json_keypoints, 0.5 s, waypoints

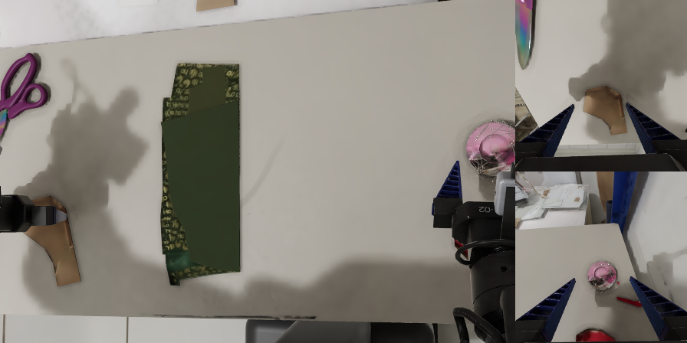R 334 -319 63, 79 -1 -62, -2 -100 -1, 103. L 261 388 24, 0 0 -100, 3 -100 0, 102. Camera 296 -211 839, 4 26 -96, 1 -97 -26
{"right": {"points": [239.5, -317.8, 136.5, 335.0, -257.0, 63.0, 333.1, -380.4, 62.1]}, "left": {"points": [261.7, 387.6, 143.9, 263.2, 326.9, 23.9, 259.7, 448.4, 23.9]}}

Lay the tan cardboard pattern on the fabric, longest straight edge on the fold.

{"right": {"points": [239.7, -317.5, 136.7, 335.1, -256.7, 63.2, 333.2, -380.1, 62.3]}, "left": {"points": [259.2, 384.6, 135.7, 261.3, 323.1, 15.7, 257.9, 445.7, 15.6]}}
